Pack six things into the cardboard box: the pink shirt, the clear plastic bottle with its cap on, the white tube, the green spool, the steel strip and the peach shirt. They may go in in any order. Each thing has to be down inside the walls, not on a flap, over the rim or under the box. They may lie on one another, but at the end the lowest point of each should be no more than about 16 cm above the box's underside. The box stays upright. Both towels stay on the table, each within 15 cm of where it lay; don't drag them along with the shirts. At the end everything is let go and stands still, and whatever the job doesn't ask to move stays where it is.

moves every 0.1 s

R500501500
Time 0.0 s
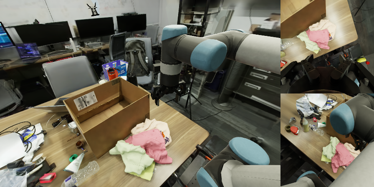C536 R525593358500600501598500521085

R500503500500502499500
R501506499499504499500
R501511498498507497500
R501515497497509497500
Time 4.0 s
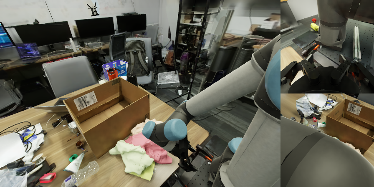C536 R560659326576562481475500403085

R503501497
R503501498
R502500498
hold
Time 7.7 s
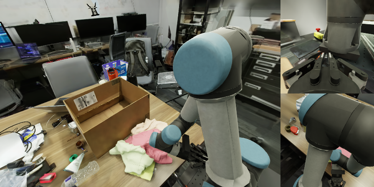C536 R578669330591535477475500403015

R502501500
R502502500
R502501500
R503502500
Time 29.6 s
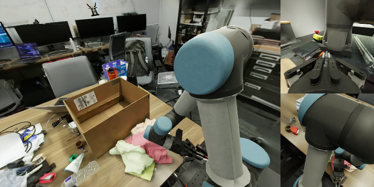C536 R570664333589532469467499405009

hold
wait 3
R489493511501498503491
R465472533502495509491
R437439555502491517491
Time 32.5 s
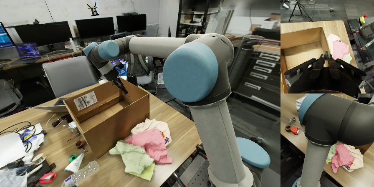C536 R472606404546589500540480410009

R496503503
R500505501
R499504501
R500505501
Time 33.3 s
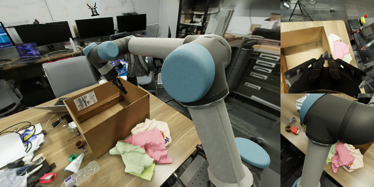C536 R472607404546589500540479411009

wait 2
R496509502499500500491
R483531505497499497491
R468564508494497495491
R456595507491496492491
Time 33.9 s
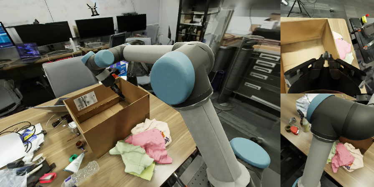C536 R465622406550587497541473413009

R454617502490495491491
R458627495489495490491
R468624489490495490491
R478605487492496492491
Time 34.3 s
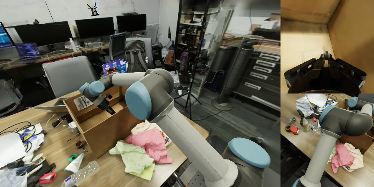C536 R451666405560579489541457420009

R488570489495498494491
R495531493498499498491
R498507497
hold
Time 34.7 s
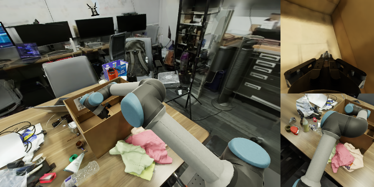C536 R449679403563576488541453422009

R498498500
hold
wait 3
R500500500500500500514
R500500500500500500513
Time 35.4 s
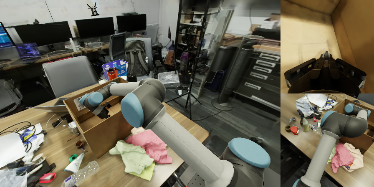C536 R449679403563577488541454422013

R500499500500500500513
R500500500500500500506
hold
hold
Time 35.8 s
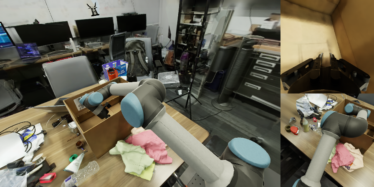C536 R449679403563577488541454422022

hold
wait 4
R500496500500500500523
R500492500500500500523
R500487500500500500540
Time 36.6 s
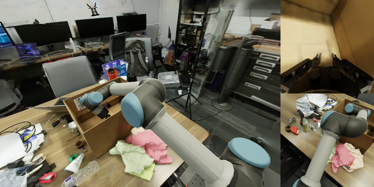C536 R449678403564576488541453422040

R499483500500500500540
R499480501500500500540
R499481501500500501528
R499483501501500501516
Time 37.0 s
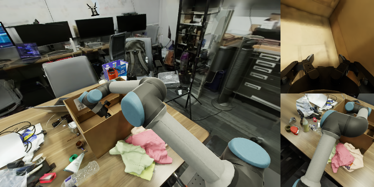C536 R449674402564576487541453422081

R499488501
R499492502
R499494501
R500494501
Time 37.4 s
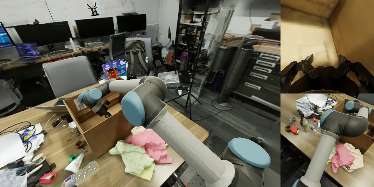C536 R449672402564576488541453422085

R500495501
R500495501
R500497501
R500498501
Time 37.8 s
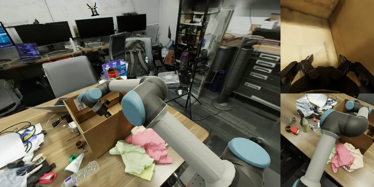C536 R449671402563576488541453422085

hold
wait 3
R496495498501500502500
R485481491503499507500
R470461481507498515500
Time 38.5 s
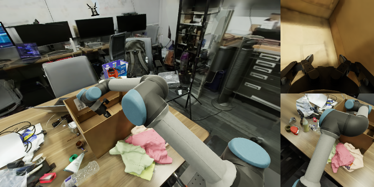C536 R446667401559580490544458421085

R457439468510497523500
R449421457512495529500
R448408446512494533500
R453400437512493535500
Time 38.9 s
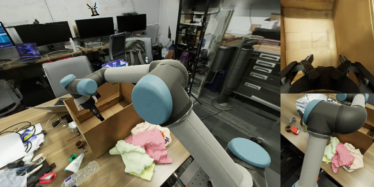C536 R428638386527596506558489420085

R462397431510492536500
R472401431508491534500
R482412436507491530500
R491431448505493523500
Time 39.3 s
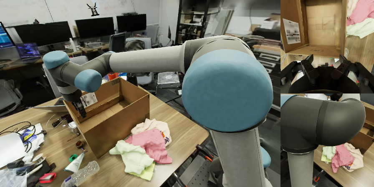C536 R418603363485597517564523426085

R497457465503495514500
R499482484501498506500
R499497494
R499502498
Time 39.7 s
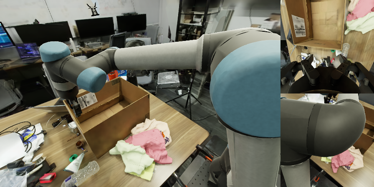C536 R418595357476595519563530429085

R499502497
R499502498
R499502498
R500502499
R500502499
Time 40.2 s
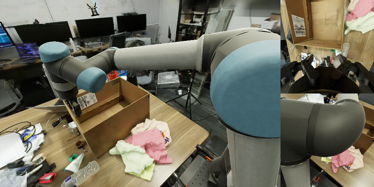C536 R418595357476595519563530429085

hold
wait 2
R496535473498500497500
R497598421497501492500
R498590427497501493500
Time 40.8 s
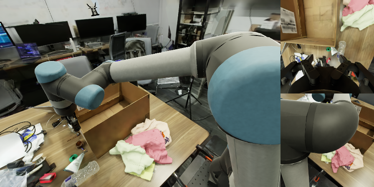C536 R417613341481597517564525428085

R505582433499501493500
R504534473499500497500
R503528479
R500502501
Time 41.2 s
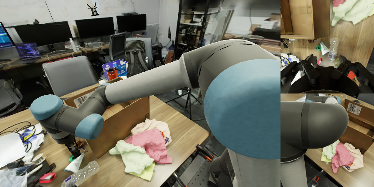C536 R418627329484598515565522427085

hold
R500502501
R500502501
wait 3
R498527498500502499500
R496583491498505497500
R501633483497508496500
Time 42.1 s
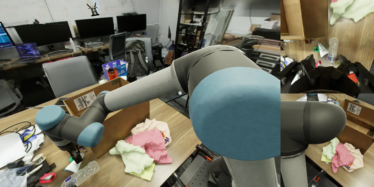C536 R417644328487598515563520425085

R503600485497505497500
R508568488499503498500
R504525494
R503520495
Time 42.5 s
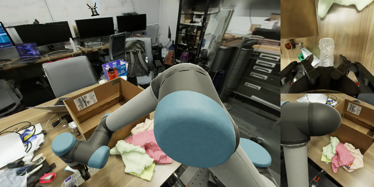C536 R419669325490599514560517422085

R500501498
R500500498
R500500498
R500500498
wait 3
R500502499501500501500
R500503499503499502500
R499509499505498504500
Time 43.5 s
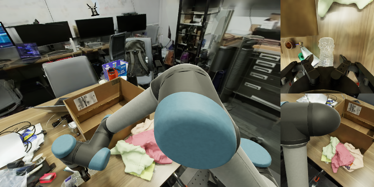C536 R419669324488598516560520423085

R499514500507497505500
R499518500508497505500
R499517501506498503500
R499517502503499501500
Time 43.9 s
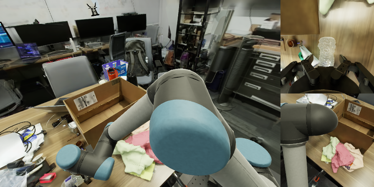C536 R418674324482596523561529426085

R498517504
R498517504
R498515505
R498513504
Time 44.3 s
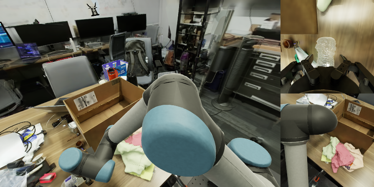C536 R418680325482596523561529427085

R498510504
R497509504
R497508505
R497508505
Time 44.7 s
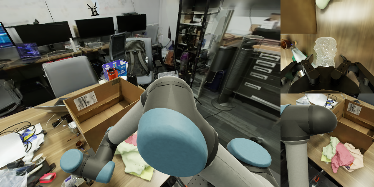C536 R417683325483596523561529427085

R498507505
R499504504500500501460
R499502503500500501460
R499501502500500501460
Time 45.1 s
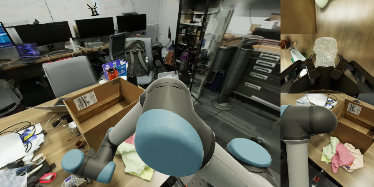C536 R417684326482595523561530427064

R499500502500500500460
R499500502500500500460
R500501502500500500460
R500501502500500500460
